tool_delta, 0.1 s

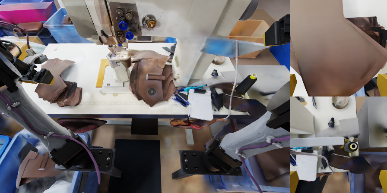R 402 240 348, 1 87 50, 100 0 -3, 93. L -453 454 388, 24 96 14, 95 -21 -24, 92. Camera 553, -1 83 56, 100 1 0

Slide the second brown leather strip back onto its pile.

R500500500 L498497491500500499501
